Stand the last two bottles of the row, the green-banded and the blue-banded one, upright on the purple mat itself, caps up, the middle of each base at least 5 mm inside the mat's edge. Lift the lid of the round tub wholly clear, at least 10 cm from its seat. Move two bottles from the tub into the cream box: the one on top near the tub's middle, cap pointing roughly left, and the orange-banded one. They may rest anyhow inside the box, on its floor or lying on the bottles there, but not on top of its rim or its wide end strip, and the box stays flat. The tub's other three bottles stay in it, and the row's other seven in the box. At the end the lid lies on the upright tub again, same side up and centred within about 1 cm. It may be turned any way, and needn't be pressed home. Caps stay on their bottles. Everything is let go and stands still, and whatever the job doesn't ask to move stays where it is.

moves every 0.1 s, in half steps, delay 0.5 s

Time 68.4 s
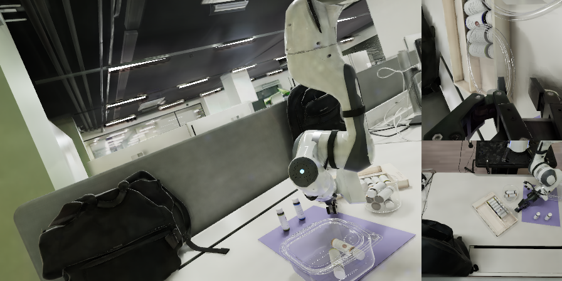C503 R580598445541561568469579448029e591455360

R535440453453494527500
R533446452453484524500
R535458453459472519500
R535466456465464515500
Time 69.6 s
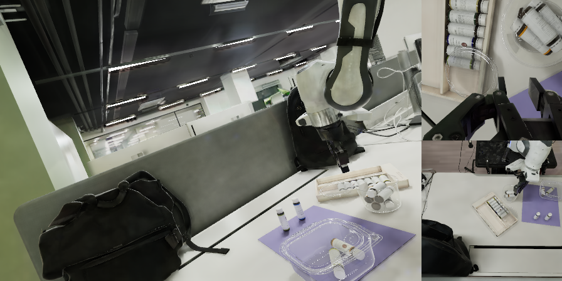C503 R591572431510598519475521405029e625429347

R530490472485450503500
R529490470483452502500
R519490479486468502500
R511500486489476501500
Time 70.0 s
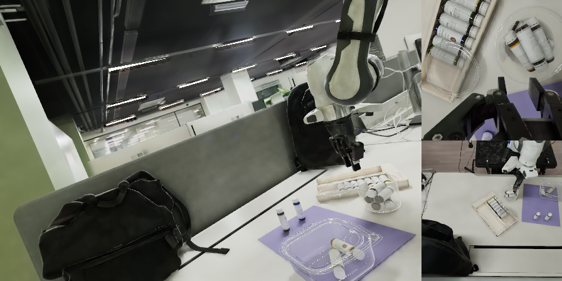C503 R596572426505599513503513401029e628427344

R502508491490482503500
R499514492490486503500
R498518496492488504500
R497522498492490504500
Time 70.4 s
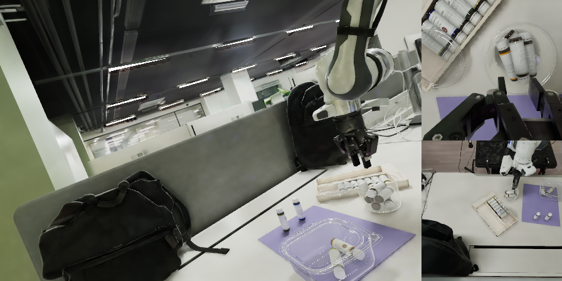C503 R601572422502600507529506404029e630426342

R496524502491490505500
R495526503491490505500
R495522506492494504500
R493516509493498505500
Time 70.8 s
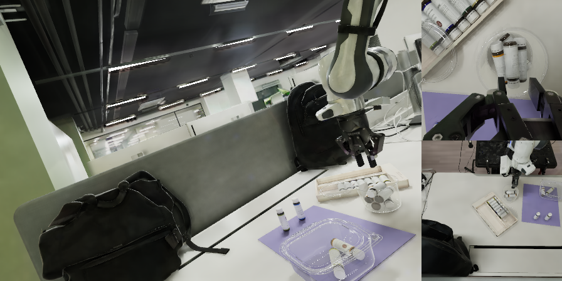C503 R603573420502600505540504408029e631426341

R492510514495500503500
R490506515
R492506517
R492504517
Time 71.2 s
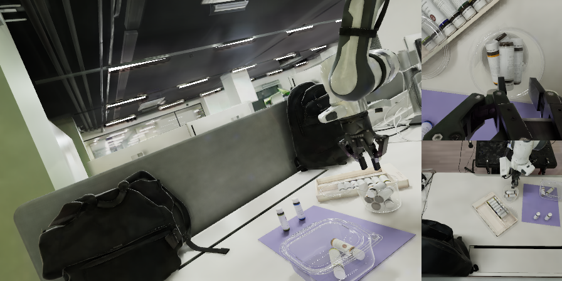C503 R604575419502600502546501411029e631426342

R492506514
R493504509
R495504503
R497502500
